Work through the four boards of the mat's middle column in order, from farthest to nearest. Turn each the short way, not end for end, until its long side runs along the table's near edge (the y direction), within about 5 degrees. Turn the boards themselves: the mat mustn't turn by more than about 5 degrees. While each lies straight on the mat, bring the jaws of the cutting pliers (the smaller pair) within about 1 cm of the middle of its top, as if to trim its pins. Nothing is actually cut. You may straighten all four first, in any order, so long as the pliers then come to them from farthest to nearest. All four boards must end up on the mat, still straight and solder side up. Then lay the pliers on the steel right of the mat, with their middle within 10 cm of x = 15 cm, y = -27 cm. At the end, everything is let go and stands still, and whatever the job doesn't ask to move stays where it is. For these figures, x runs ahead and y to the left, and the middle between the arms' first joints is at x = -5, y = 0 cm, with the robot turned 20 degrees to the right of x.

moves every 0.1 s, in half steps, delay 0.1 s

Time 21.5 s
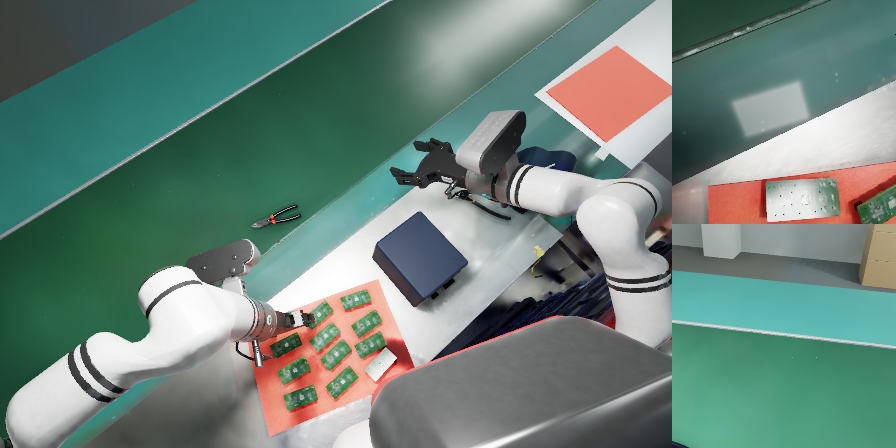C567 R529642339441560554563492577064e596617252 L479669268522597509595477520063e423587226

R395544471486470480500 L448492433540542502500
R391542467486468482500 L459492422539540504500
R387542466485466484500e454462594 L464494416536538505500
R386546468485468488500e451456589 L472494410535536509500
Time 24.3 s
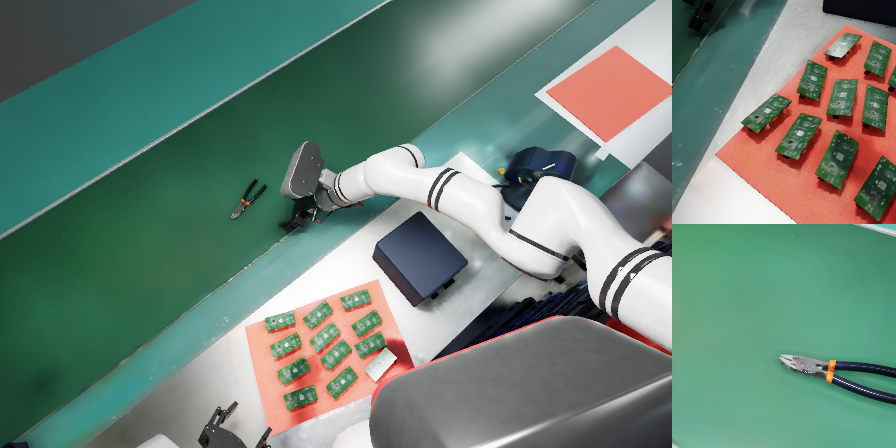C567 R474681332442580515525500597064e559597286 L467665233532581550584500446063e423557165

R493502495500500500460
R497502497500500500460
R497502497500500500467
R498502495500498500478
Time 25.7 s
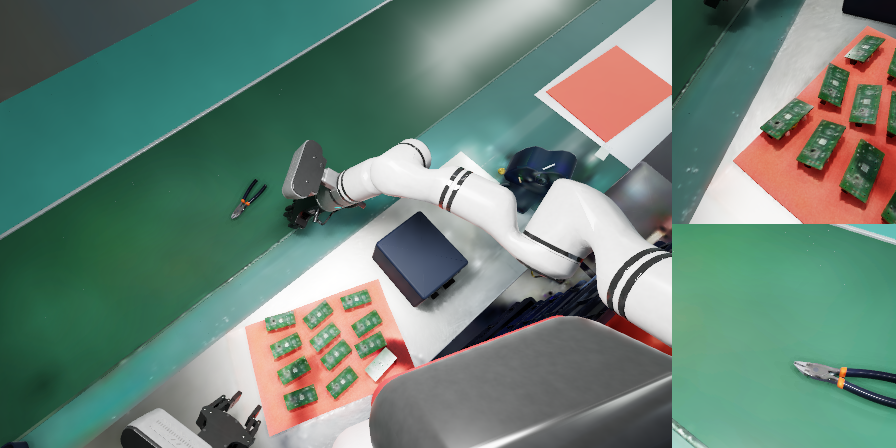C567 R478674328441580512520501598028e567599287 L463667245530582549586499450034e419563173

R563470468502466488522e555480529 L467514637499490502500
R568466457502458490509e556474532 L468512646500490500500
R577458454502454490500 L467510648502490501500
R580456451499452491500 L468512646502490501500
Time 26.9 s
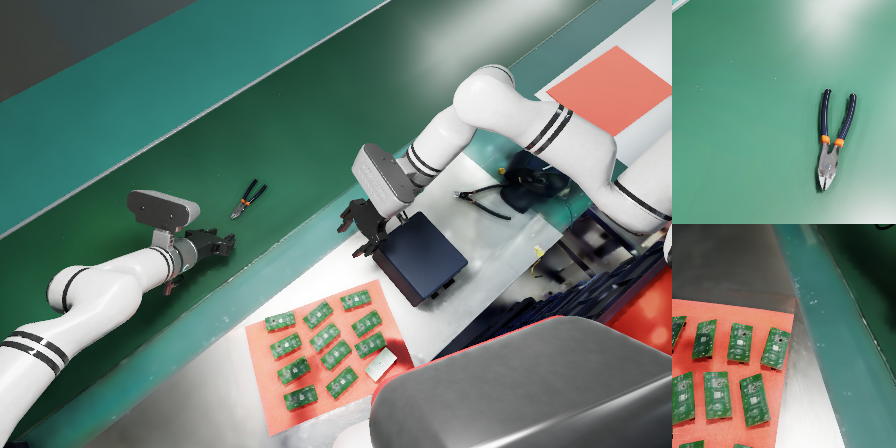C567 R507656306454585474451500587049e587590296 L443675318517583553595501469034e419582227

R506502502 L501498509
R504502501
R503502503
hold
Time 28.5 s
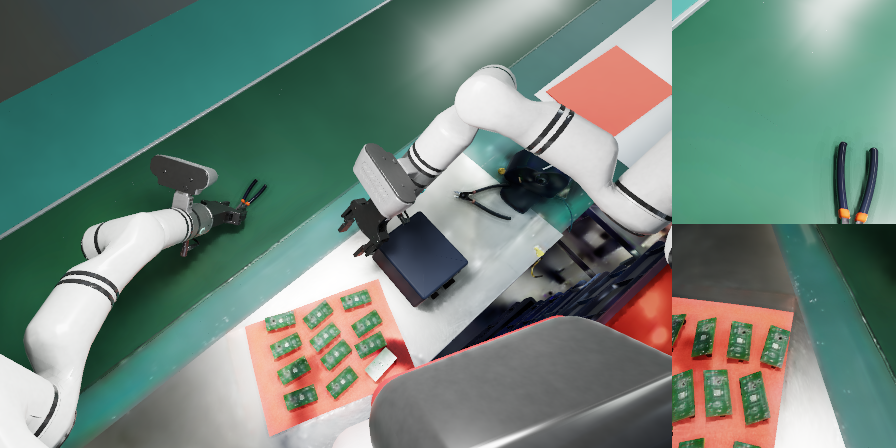C567 R507656306454585475451500587049e588590296 L447679333518583553594501467034e432588242

L511516511
L510512508
L506512507
L506508507
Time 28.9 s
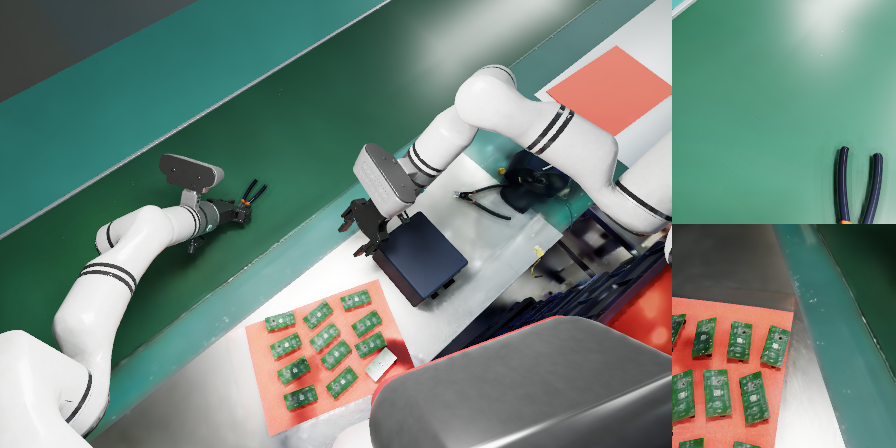C567 R507656306454585475451500587049e588590296 L448683336518583553594500467034e437590245

L506504502
L502502501501500498466
L500502500500500500466
L499502497500500500479
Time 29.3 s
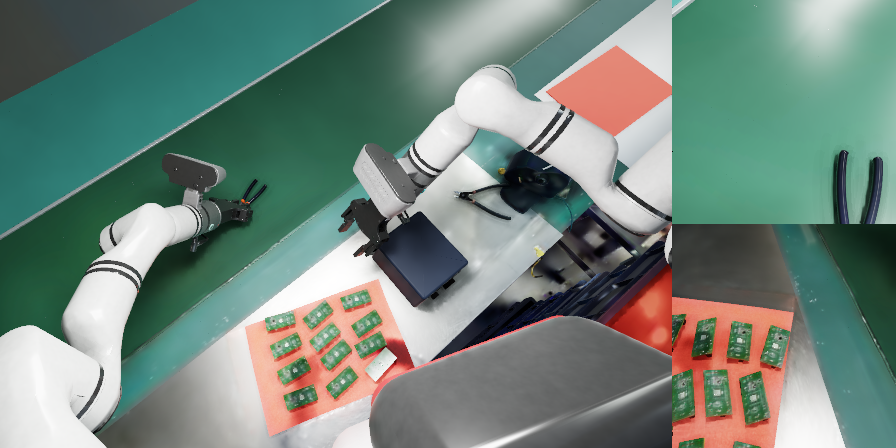C567 R507656306454585475451500587049e588590296 L449683337519583553595500468015e439591246

L501502498500502500485
L499502497500500500486
L499502497500500500486
hold
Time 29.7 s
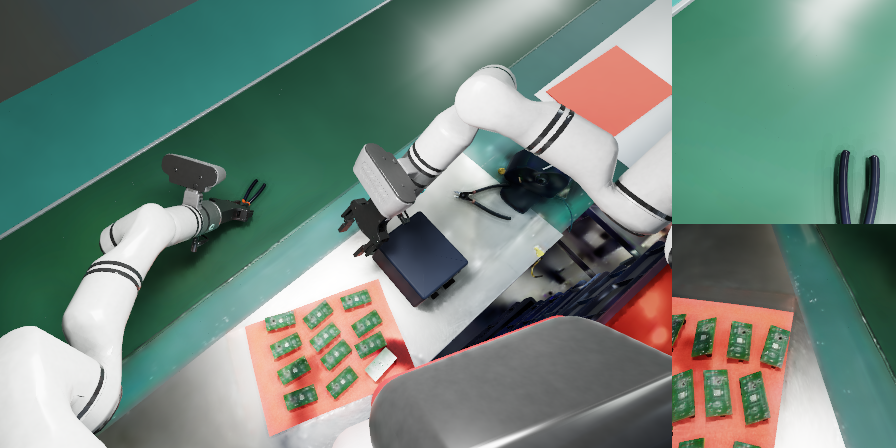C567 R507656306454585475451500587049e588590296 L450683337519583553594500466015e439591246

hold
hold
hold
L499490497
L499480497
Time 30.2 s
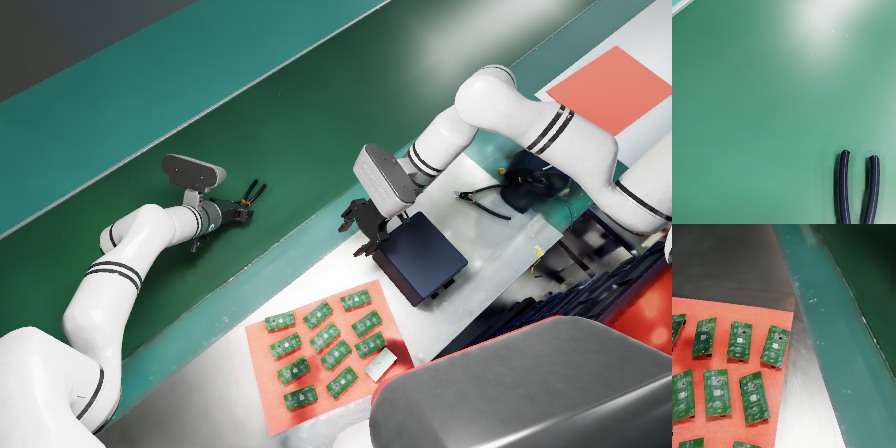C567 R507656306454585475451500587049e588590296 L449683336519583553594499467015e437590245

L504458491
L510444480
L503454480
L499470487
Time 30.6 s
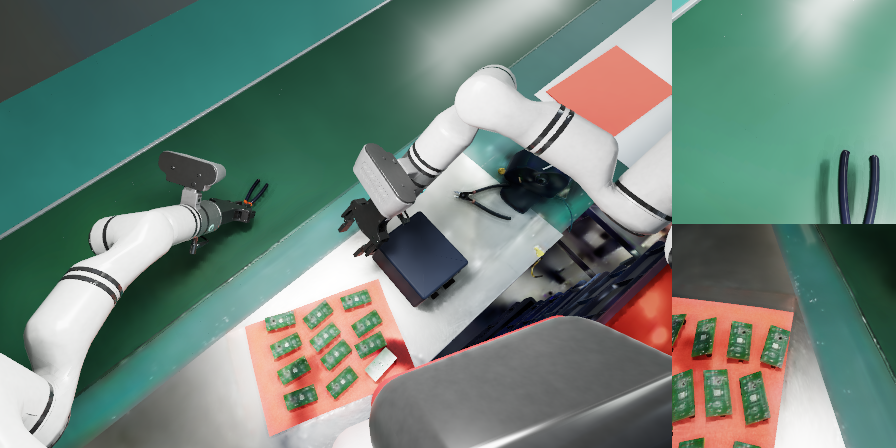C567 R507656306454585475451500587049e588590296 L452676333520583552594498467015e431586242

L500486494
L501492503
L500496504
L502496505
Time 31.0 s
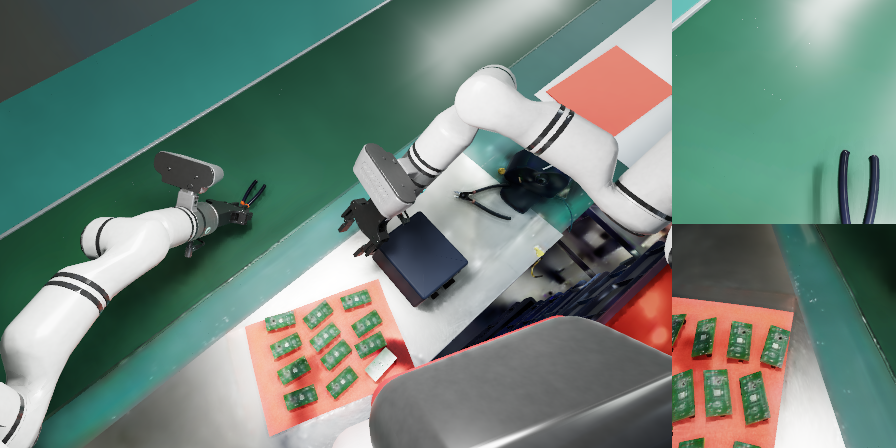C567 R507656306454585475451500587049e588590296 L451673331519583552594500467015e427583240

L503496503
L505494504
L503496503
hold
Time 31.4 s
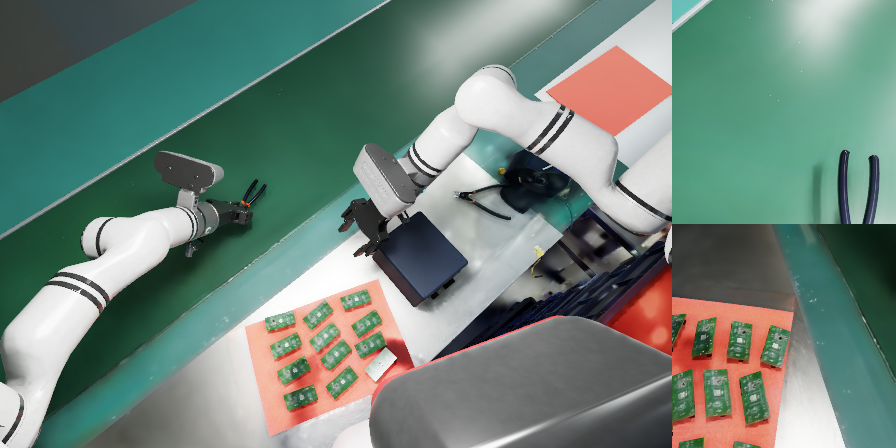C567 R507656306454585475451500587049e588590296 L452673331519583553594500467015e427583240

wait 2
L509498493499504502490
L516498485499506502490
L535500464497514501490
L547502445497522501490
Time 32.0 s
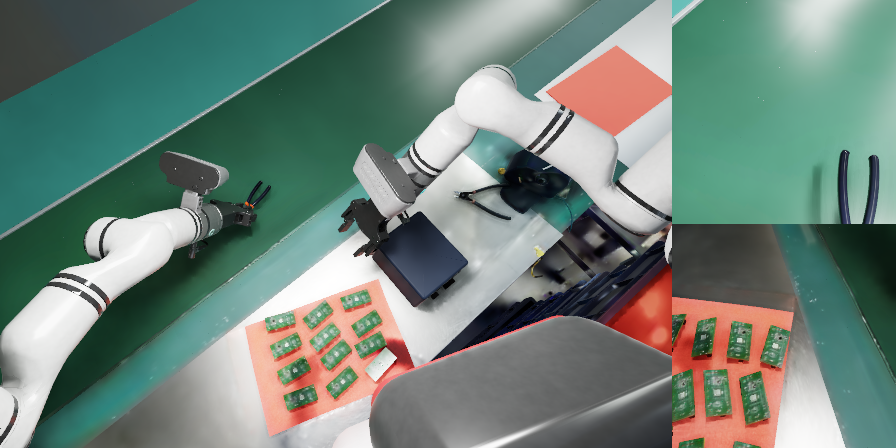C567 R507656306454585475451500587049e588590296 L455672329521583552593500463015e426582239

L561504423497528501490
L569504413497532501490
L573502410497534501490
L572502412500534500490e487516461
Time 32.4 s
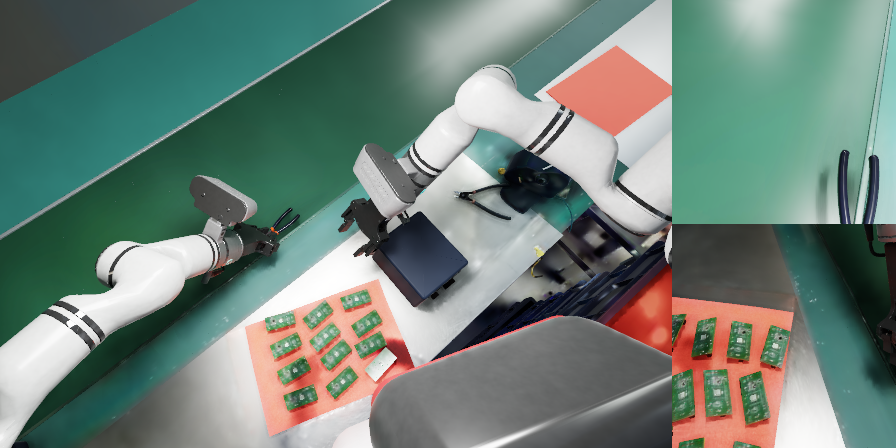C567 R507656306454585475451500587049e588590296 L470672314531584545583500444015e422581234

L565502420500530500490e491522462
L559504428501526498490
L546512451501520498490
L529526464501512498490
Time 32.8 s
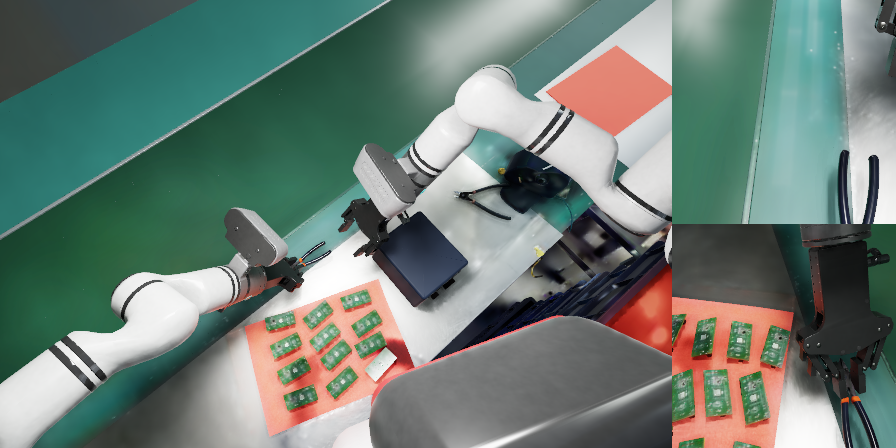C567 R507656306454585475451500587049e588590296 L483673298540583538568500427015e421584228

L516532480
L508538490
L505532498
L506524496
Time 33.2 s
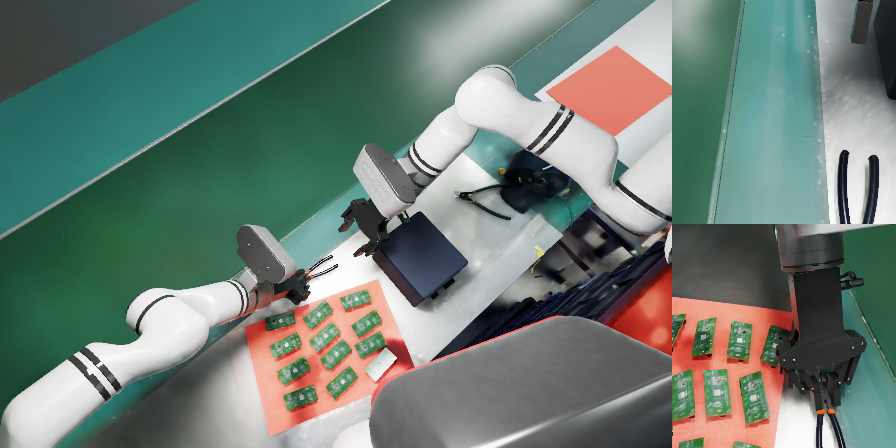C567 R507656306454585475451500587049e588590296 L486680295542583537565501424015e422588227

L503512497498500499520
L503506497498500499519
L503502499500500500516
hold
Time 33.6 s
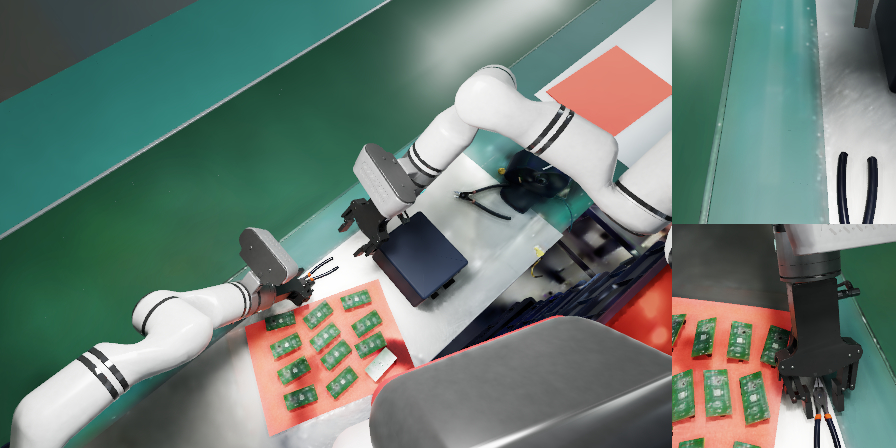C567 R507656306454585475451500587049e588590296 L486681295542583537566500424032e423589227

L501502496
L501502496
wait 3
L497488497
L494476493
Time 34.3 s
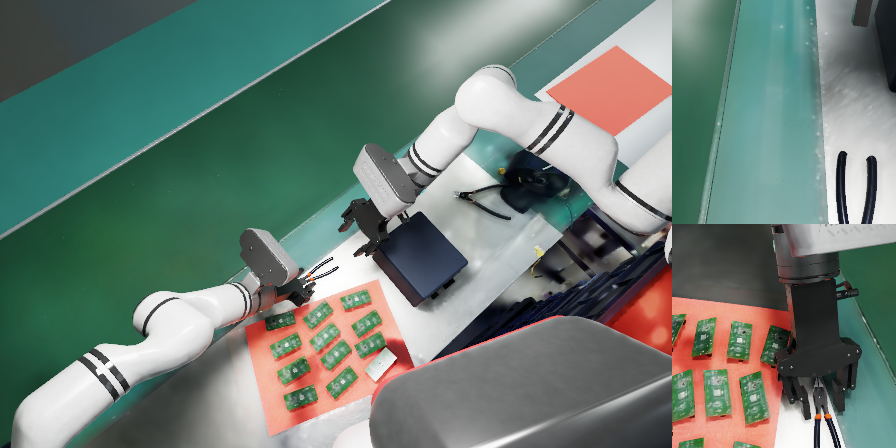C567 R507656306454585475451500587049e588590296 L486681295542583537565500424034e422588226

L480452486
L472436479
L467454462501496503500
L467478445499492502500
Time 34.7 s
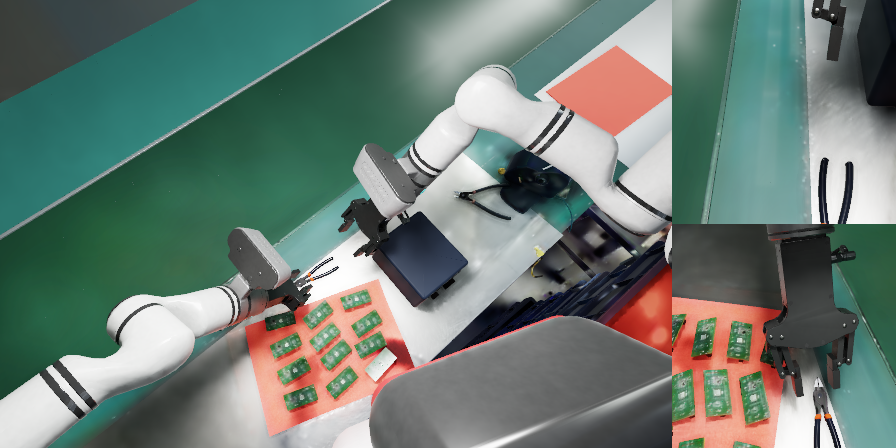C567 R507656306454585475451500587049e588590296 L484670289543582537566500425034e417583219

R493512497 L464492414499488502500
R487524495 L461492395502482501500e488498363
R471548485497496501500 L457494377502482501500e501488338
R458566482 L453494369500480500500
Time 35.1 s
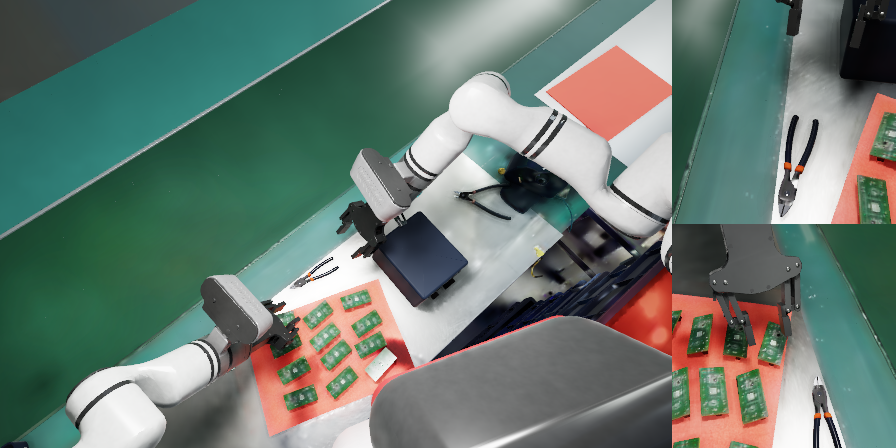C567 R506660306454585475451500587049e586591295 L479668272540582542572500430034e415580201

R462556481498496499500 L452494366498478499500
R472536483 L454494367500480500500
R484514492 L461494383500482500500
R493504495 L467496395498484499500
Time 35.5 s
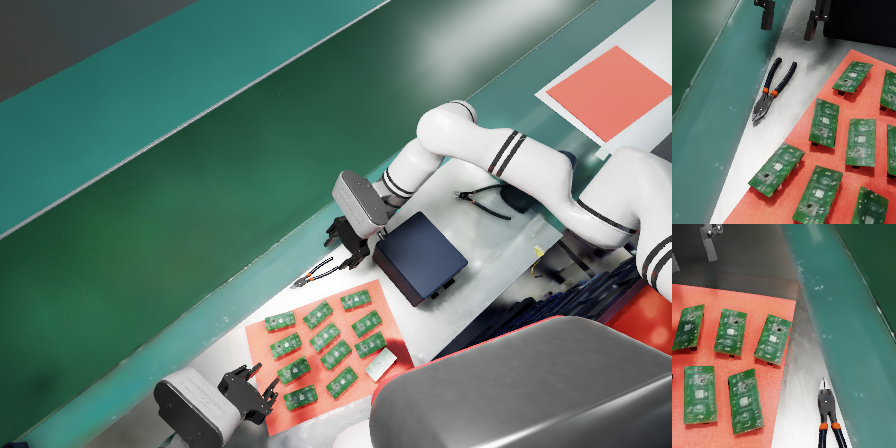C567 R500670303455585473449501586049e579594294 L470666244534581548581501442034e420567172

R496498499 L478496429498490499500
R497498497 L483498455497494501500
R497498497 L492498482
L495502492
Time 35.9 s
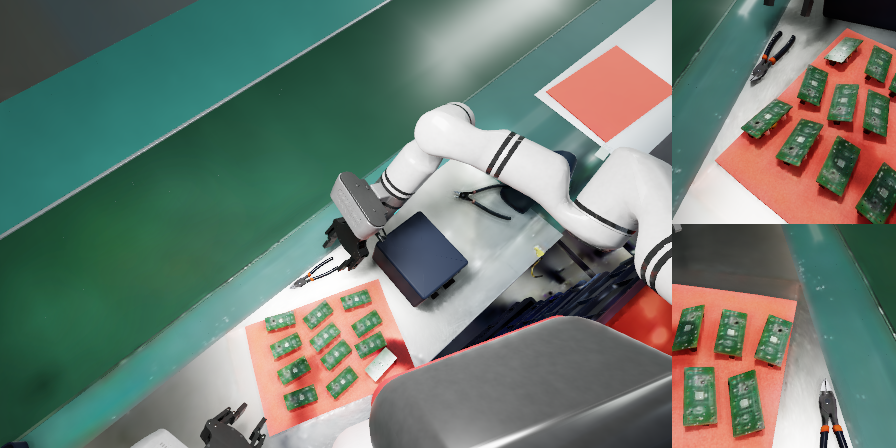C567 R500670303455585473449500586049e578594293 L467665234532581549584500446034e423558165

L496502499
L496502499
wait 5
R494510498
R489520494
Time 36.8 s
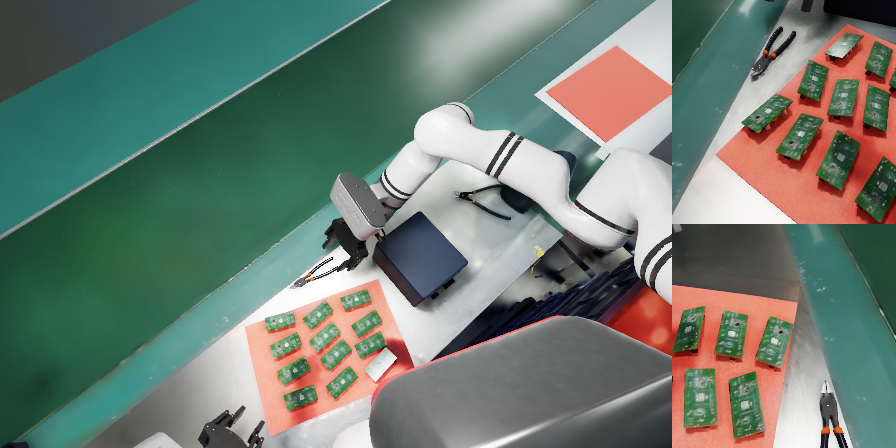C567 R499670303454585473449500586049e578595293 L467665234532581549584500446034e423557165

R481534488
R474544484
R476538484
R482526487
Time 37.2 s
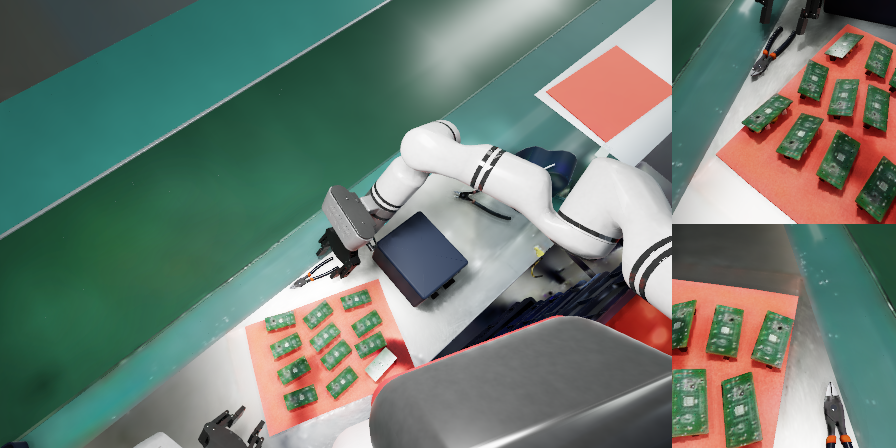C567 R496677301454585473449500586049e574597291 L467665234532581549584500446034e423557165

R488520493
R489518494
R493510497502500501460
R496504499502500501460
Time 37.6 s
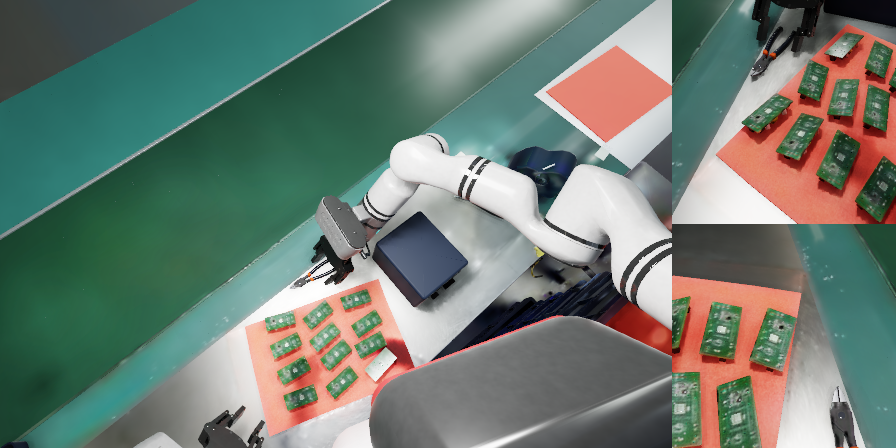C567 R493681299454585473449500586043e571598290 L467665234532581549584500446034e423557165

R502502501500500500463
R502502501500500500473
R502502501500500500473
R502502501500500500473
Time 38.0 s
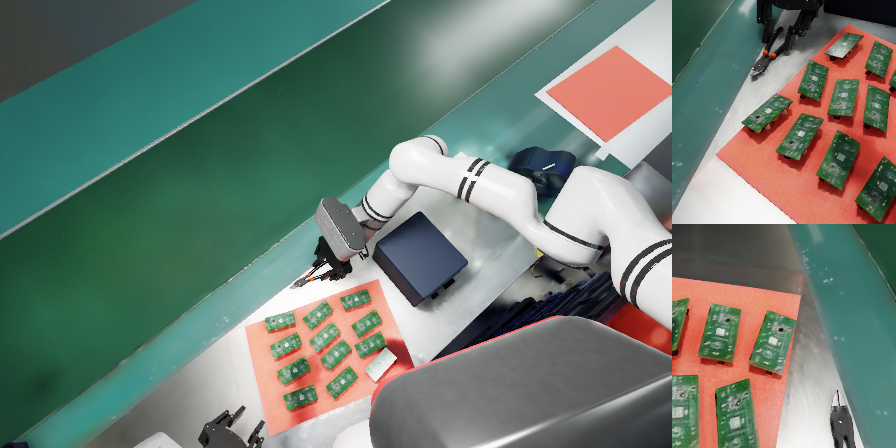C567 R493681299454584473449500586028e571598290 L467665234532581549584500446034e423557165

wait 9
R502492501
R502480501
R502454501
R499436502
R500446504
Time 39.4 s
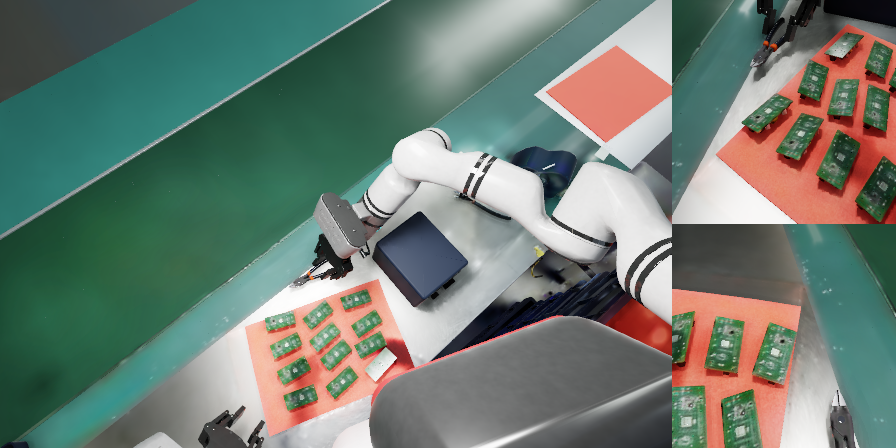C567 R493676299454585473450500586028e573597291 L467665234532581549584500446034e423557165

R500462504
R499480502
R497490501
R497494501
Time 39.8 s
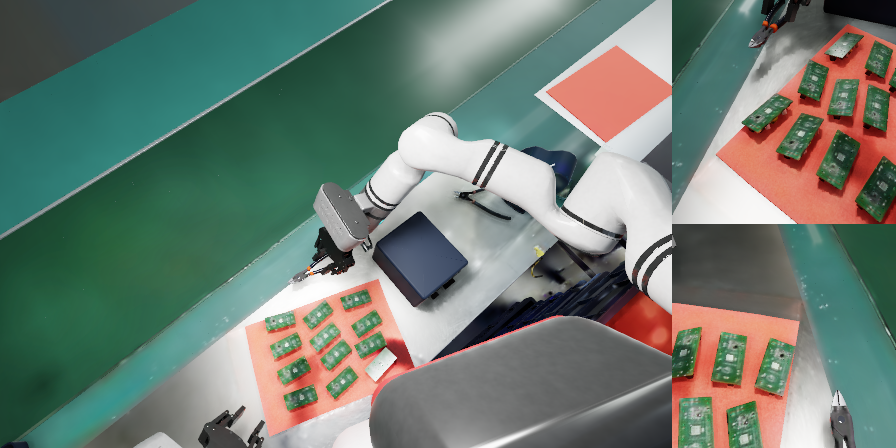C567 R493670299454585473449500586028e575595292 L467665234532581549584500446034e423557165

R497494501
R497494501
R498496499
hold
hold
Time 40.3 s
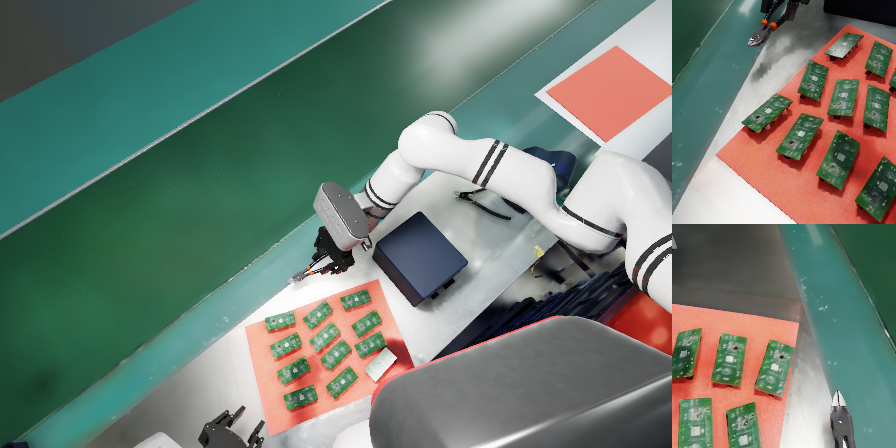C567 R493670299454585473449500586028e575595293 L467665234532581549584500446034e423557165

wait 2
R503496497502500494490
R505494491505500491490
R514490480513496483490
R526486471516496474490
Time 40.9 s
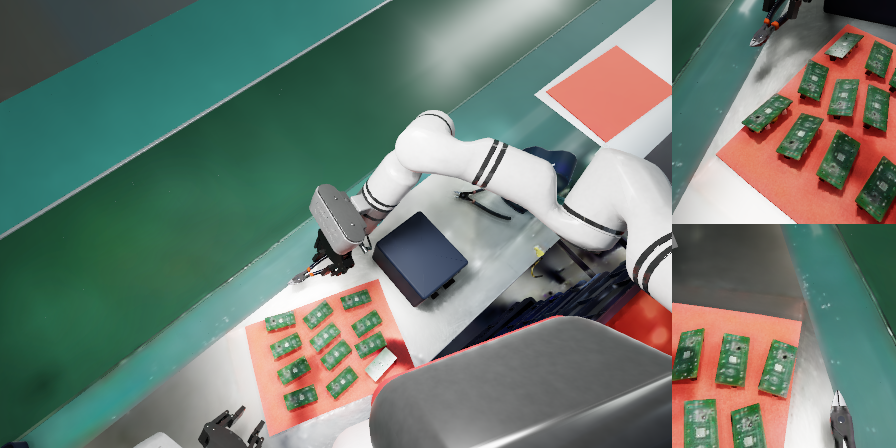C567 R494668297458587475450500587028e574594293 L467665234532581549584500446034e423557165

R531476463524492466490
R535474458528492459490
R529474462526490465490
R522478465520490471490
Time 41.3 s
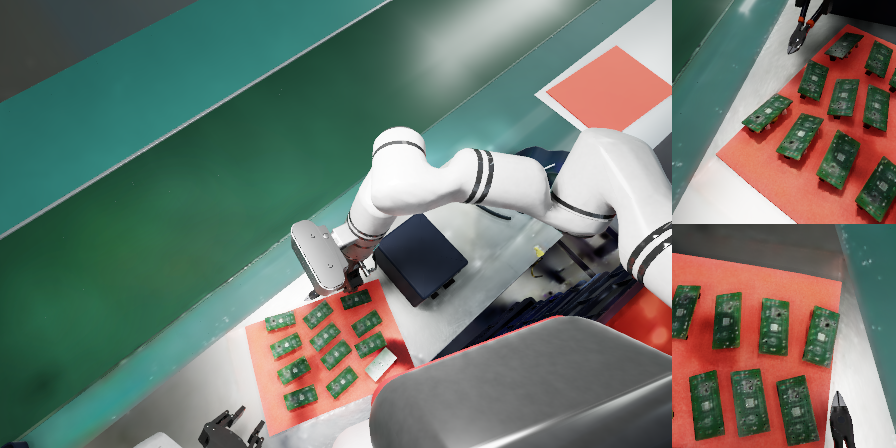C567 R501664290483598489448500586028e568589296 L467665234532581549584500446034e423557165

R516486476514494480490
R506492483509496488490
R505498493505498493490
hold
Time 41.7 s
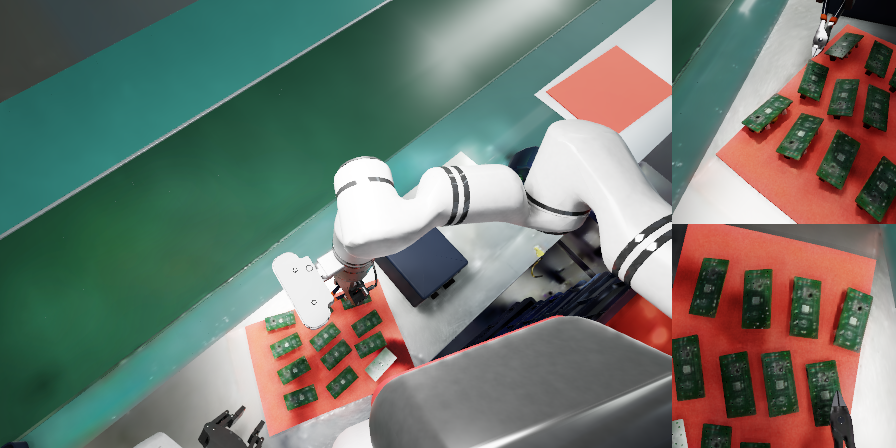C567 R504661285496600497446500584028e559585295 L467665234532581549584500446034e423557165

hold
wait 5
R500508500
R500514500
R499524497
